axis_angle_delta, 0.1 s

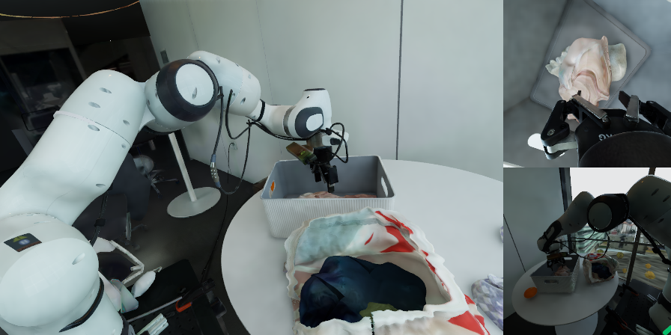R 711 222 90, 0 -1 -100, 25 97 -1, 88. Camera 188 -392 556, 36 85 -40, 87 -46 -20

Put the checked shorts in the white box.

position: -0.3 0.0 0.3; rotation: 0.61 0.75 -0.25 0.3; gripper: 8.8
